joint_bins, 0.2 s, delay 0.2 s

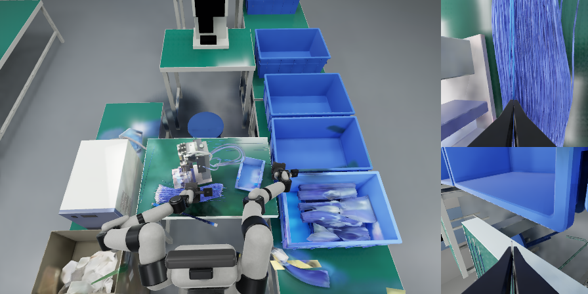R joints -39 -11 92 -51 18 45 1, 574 -390 3, 79 -5 -61, -61 10 -79, 1. L joints -24 51 -60 -129 -20 49 -29, 406 58 47, 43 -30 -85, -90 -5 -44, 1. Camera -90 -46 1288, 53 -2 -85, -3 -100 0

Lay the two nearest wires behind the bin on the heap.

118 123 134 115 125 135 137 0 128 128 128 128 128 128 128 0
